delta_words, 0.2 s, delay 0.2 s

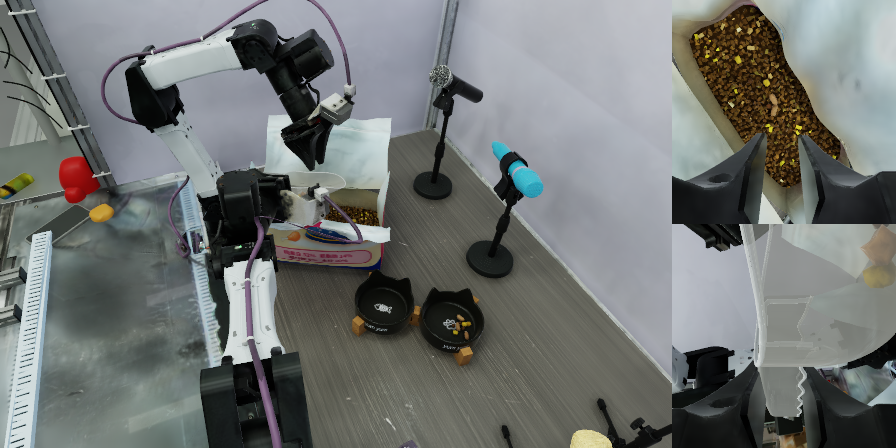R -148 531 629, 15 19 97, 12 97 -20, 26. L -40 556 719, 47 79 -39, -58 -5 -81, 22. Camera 843, 0 72 70, 100 0 0

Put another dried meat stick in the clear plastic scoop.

R right 0 close 26 L right 2 down 60 away 2 tipaway 4 cw 1 tipleft 2 open 1
